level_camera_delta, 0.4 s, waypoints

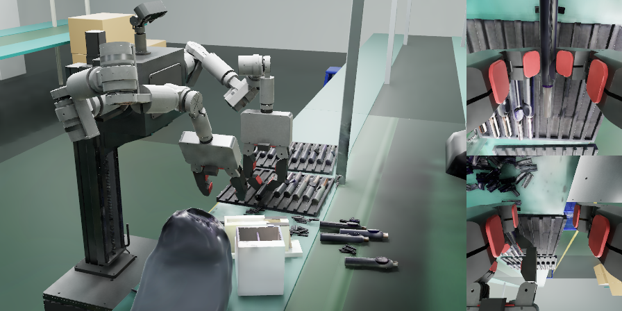R -29 762 1732, 18 83 52, -94 -1 33, 106. L 117 798 1838, 0 100 -1, -93 1 36, 3. Camera 852, 0 34 94, 100 0 0

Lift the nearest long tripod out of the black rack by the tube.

R521488500502500500499 L500492500500500501497
